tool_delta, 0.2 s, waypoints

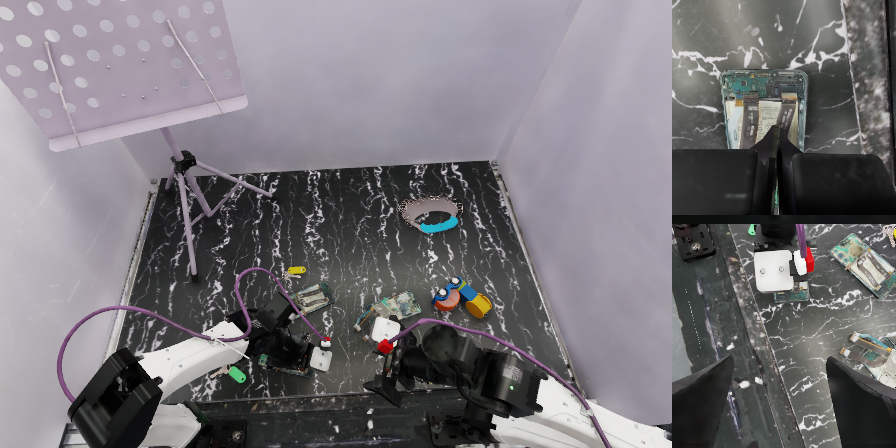R 51 766 189, -84 48 25, 30 3 95, 78. L -119 948 241, 48 87 -11, -24 1 -97, 0. Camera 974, -2 83 56, 100 3 0

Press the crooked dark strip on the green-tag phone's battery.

R500500500500500498499 L489508507495496497500
